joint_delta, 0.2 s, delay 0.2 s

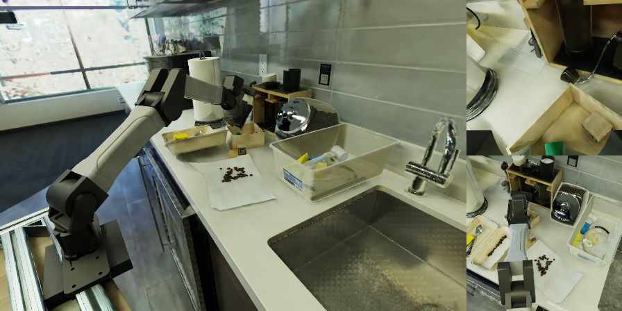R joints 25 156 134 -13 -12 13, 598 333 69, 64 54 -55, 44 -84 -30, 38. Camera 73 -462 418, 47 76 -45, 83 -56 -6

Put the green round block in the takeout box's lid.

R500518530488501501499
